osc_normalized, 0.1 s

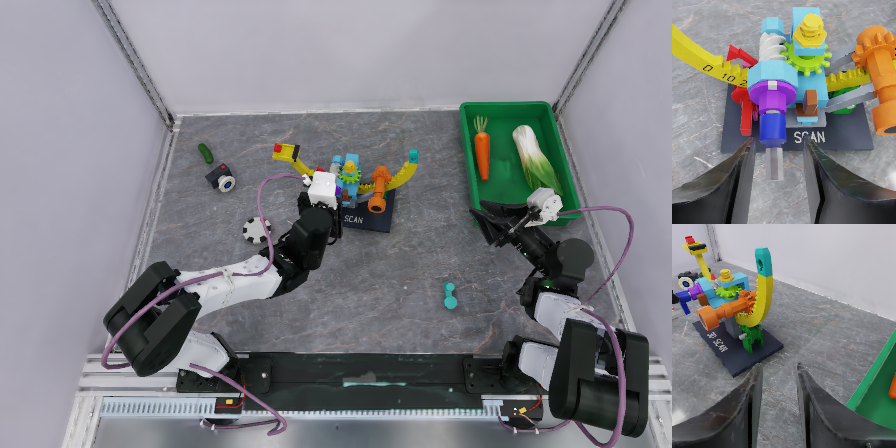R 295 -234 202, 75 64 15, 65 -76 0, 24. L 336 78 146, 95 -19 -27, -18 -98 3, 36. Camera -149 24 948, 48 4 -88, 1 -100 -4

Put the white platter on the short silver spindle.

[0.000, 0.000, 0.000, 0.000, 0.000, 0.000, 0.40, -0.046, 0.070, -0.006, 0.009, 0.032, 0.031, -0.88]
